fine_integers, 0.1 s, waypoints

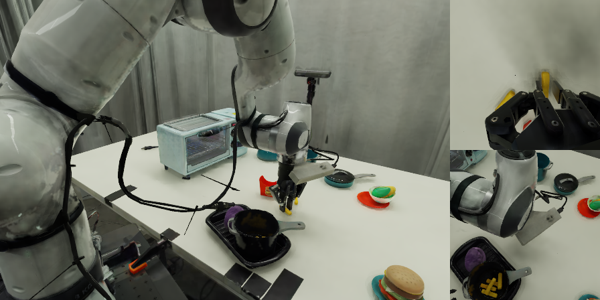R 609 43 19, 0 0 -100, -98 21 0, 25. Camera 26 -385 496, 57 73 -37, 79 -61 0
60858,4307,1926,19780,-24405,6,2471

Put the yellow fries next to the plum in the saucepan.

60763,4369,1843,19796,-24431,97,2487
